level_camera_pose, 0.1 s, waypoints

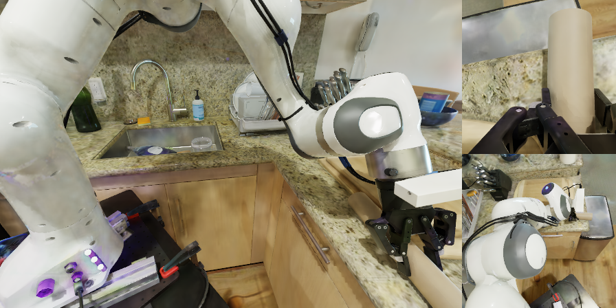R 338 338 209, 20 86 -46, -98 21 -3, 48. Camera 368, 0 46 89, 100 0 0
R585584302520586454402521497048

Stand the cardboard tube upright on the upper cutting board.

R584573302520587454402521497009
